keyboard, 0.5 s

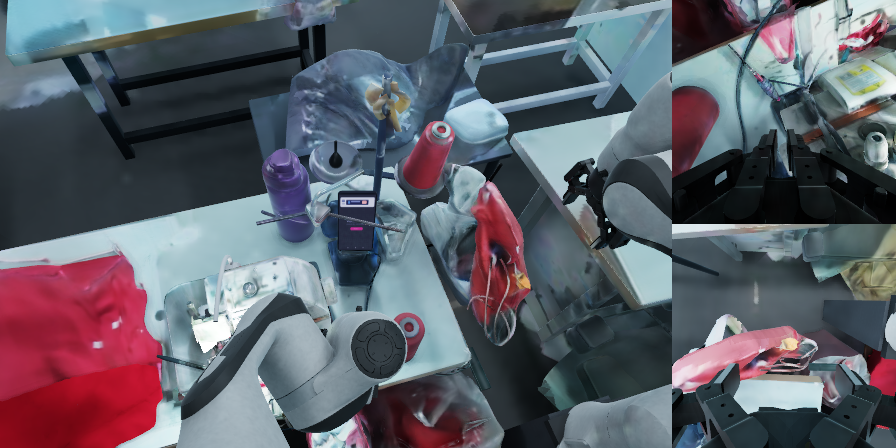R 430 728 410, 2 100 0, 30 0 -95, 85. L 7 872 248, -14 94 30, -98 -17 8, 11. Camera 1048, 0 87 49, 100 0 0

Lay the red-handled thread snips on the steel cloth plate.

L> d3 f16 s4 k5 q16 l9 z20
